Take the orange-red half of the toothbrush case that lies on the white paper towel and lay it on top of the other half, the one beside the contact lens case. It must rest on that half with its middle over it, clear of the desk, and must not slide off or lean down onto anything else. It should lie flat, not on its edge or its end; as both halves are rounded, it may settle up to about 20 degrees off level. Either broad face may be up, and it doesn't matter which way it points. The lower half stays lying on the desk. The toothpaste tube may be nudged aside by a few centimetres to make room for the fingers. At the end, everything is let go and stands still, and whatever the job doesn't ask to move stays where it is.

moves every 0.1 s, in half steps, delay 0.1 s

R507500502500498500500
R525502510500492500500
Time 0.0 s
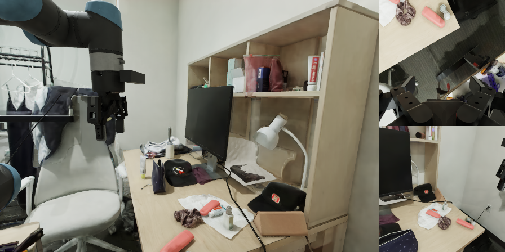C509 R450530367502600502488503401085

R555506522500484500500
R591514535498472500500
R626526553498460500500
R660542572498450500500
R687564590498442500500
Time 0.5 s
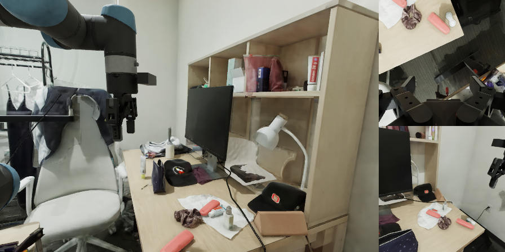C509 R460531371502600502498502400085

R708590608498434500500
R664578588498448500500
R668602599498444500500
R669628611498440500500
R679662627498434500500
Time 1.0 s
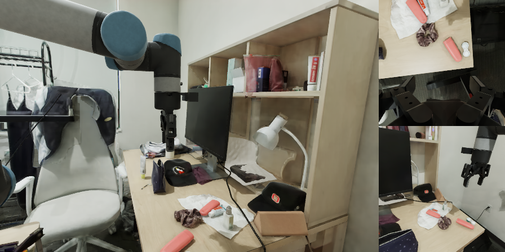C509 R487541385501600502527501404085

R641636605498448500500
R637658613498446500500
R625674615496444501500
R620694621496442501500
R589658595498454500500
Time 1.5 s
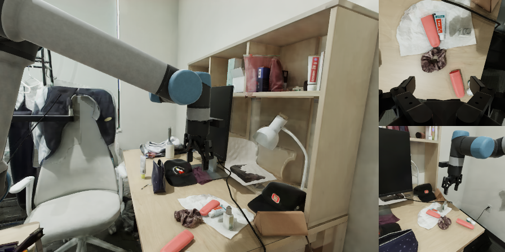C509 R510563402501600501554501416085

R578660590498456500500
R563652581499460502500
R551642572499464502500
R537616559499472502500
R522582540498482500500
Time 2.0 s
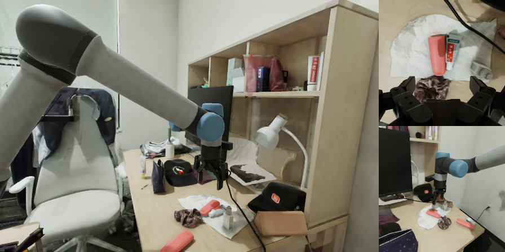C509 R522587415500600500572500431085

R512550524498490500500
R505528513
R501516506
R499510502
R498508500
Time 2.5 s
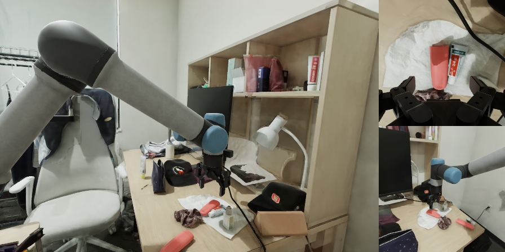C509 R525594419500600500576500435085

R498506500
hold
hold
hold
hold
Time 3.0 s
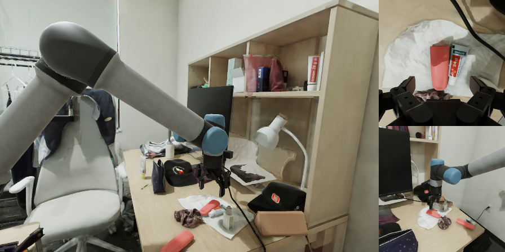C509 R525595419500600500576500435085

hold
R497510503500500500481
R491520506500500500481
R488530509500500500481
R484538510
R485536508500500500489
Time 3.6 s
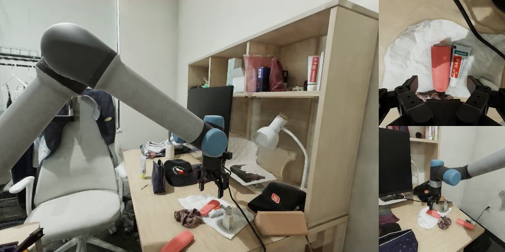C509 R524597420500600500576500435071

R485538508
R484540510
R484542510
R482544511500502502500
R486538510
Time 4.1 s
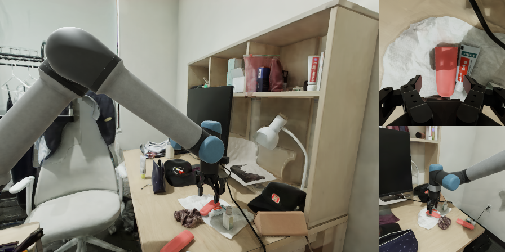C509 R522603421500600500576500435066

R489536507
R493534504
R494530501
R496526501
R496518501
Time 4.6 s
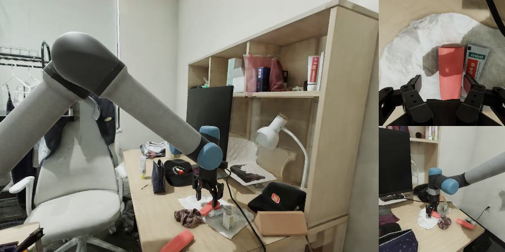C509 R521608422500600500576500435066

R496512501
R501508496
R504506493
R513504485
R519504479
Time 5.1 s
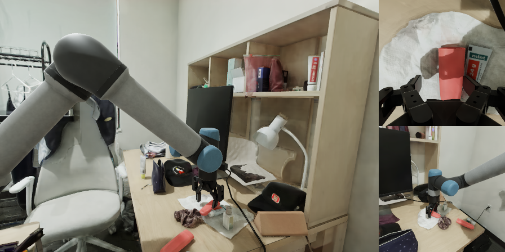C509 R521609422500600500576500435066

R527502475
R529500474
R525500477
R519500483
R512500489
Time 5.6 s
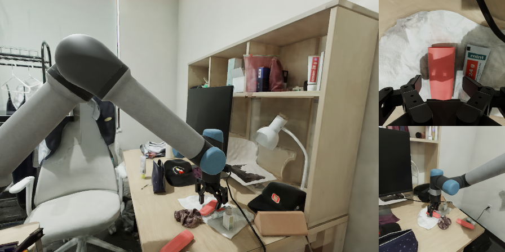C509 R524610419500600500576500435066

R507490494
R503482497
R497482503
R494482508
R490484511
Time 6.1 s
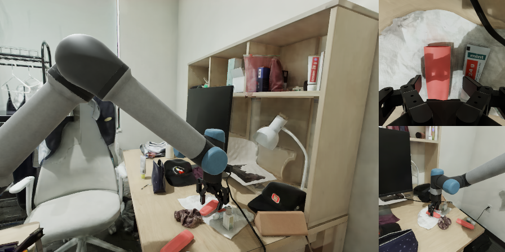C509 R524609418499600500576500435066

R490486511
R488490511
R488492511
R488494511
R488496511
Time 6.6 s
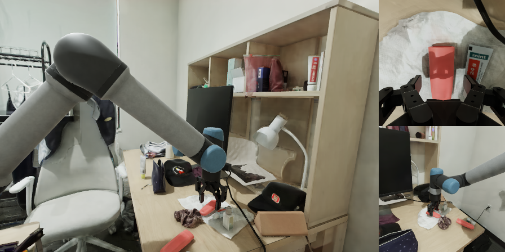C509 R523608420499600500576500435066

R490498509
R494498508
R495500505
R495500505
R495502505
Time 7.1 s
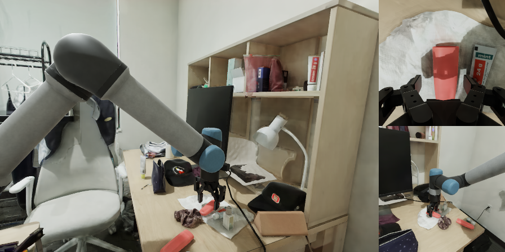C509 R522609420499600500576500435066

R495504505
R497504503
R497506503
R497508503
R497508503
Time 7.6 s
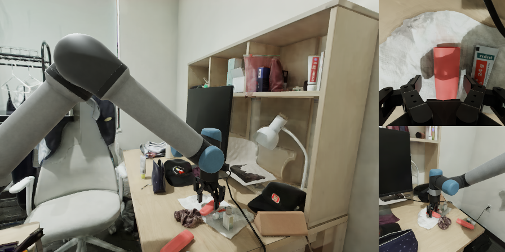C509 R522609421499600500576500435066

R497508503
R498508500
R498508500
R498506500
R498506500
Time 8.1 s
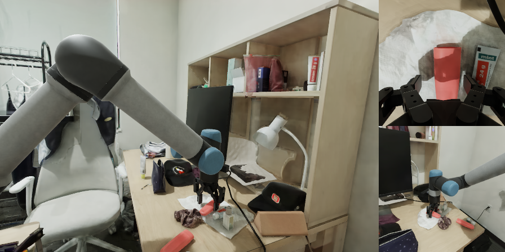C509 R522610421499600500576500435066

R498504500
hold
hold
hold
R501500498500500500460
R505500497500500500460
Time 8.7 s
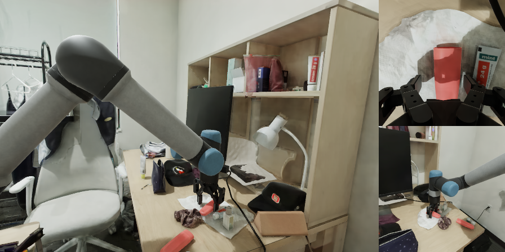C509 R522611421499600500576500435066

R509500494500500500460
R512500491
R510498491500500498460
R509498494500500498460
R507498496500500498462
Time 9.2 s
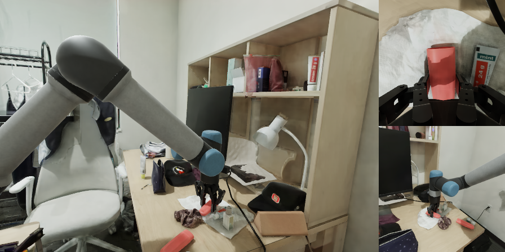C509 R522611420499600500576500435038

R505498497500500500462
R503496497500500500462
R503494497
R501482498
R502470500
R502458500
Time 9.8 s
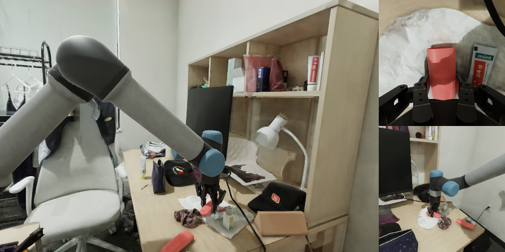C509 R523611420499600500576500435038

R502450501
R502446501
R504444501
R504442501
R504440501
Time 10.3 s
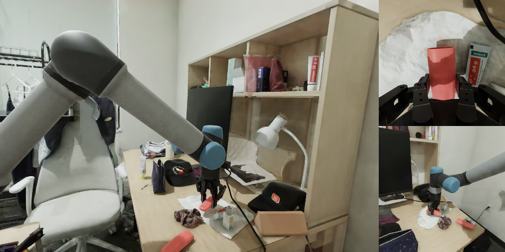C509 R523605420499600499576500435038

R502440501
R502442501
R502454501
R502464501
R502474501
